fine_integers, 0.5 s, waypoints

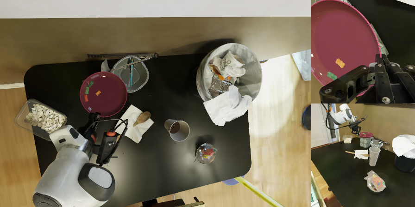R 681 228 177, 44 -20 -88, -82 30 -48, 4. Camera 760 121 840, -6 -20 -98, -5 -98 21
68125,22771,17704,-15978,23165,-6188,375

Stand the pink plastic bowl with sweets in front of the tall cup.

47882,14322,16064,-9522,27372,-7099,0
